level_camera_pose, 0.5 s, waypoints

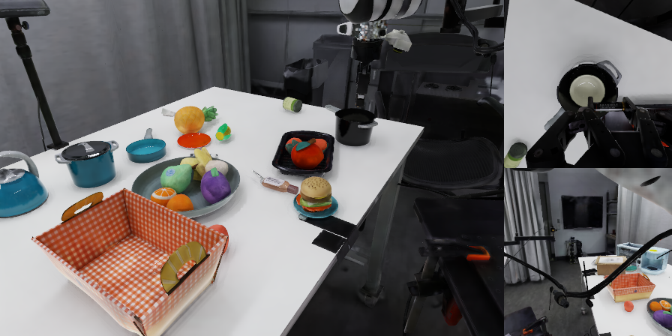R 296 321 940, 1 100 1, -26 1 -97, 47. Camera 458, -1 49 87, 100 3 0
R574580485501600501474501403047

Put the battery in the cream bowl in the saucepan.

R574583492499600501475501403007
